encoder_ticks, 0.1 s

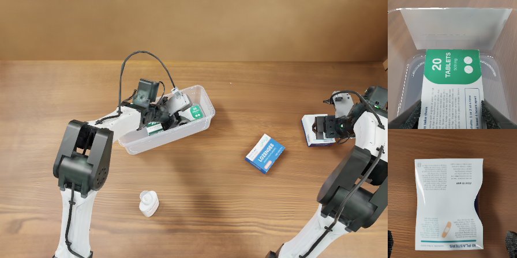R joints -32 118 92 -44 -14 -33, 417 -471 87, 41 2 -91, 5 -100 0, 92. L joints -19 133 91 -8 37 37, 491 -15 31, 29 -73 -62, -93 -37 0, 45. Camera -17 -37 903, 47 -1 -88, 0 -100 1
1680,3388,3093,1553,1884,1669,92,1830,3565,3078,1957,2473,2473,45

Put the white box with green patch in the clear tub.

1680,3388,3093,1553,1883,1669,93,1825,3578,3081,1945,2469,2476,42
